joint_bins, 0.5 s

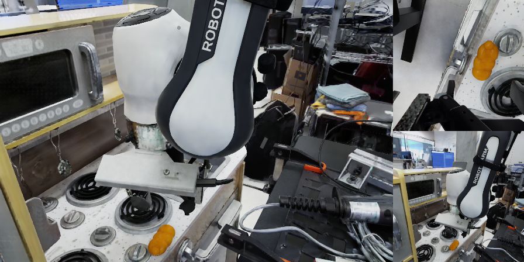R joints 24 36 -11 -132 -7 168 90, 498 91 110, 4 -12 -99, 93 37 -1, 68. Camera 238 412 488, 46 -75 -47, -85 -52 0

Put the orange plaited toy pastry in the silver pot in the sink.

133 147 126 143 137 125 142 207
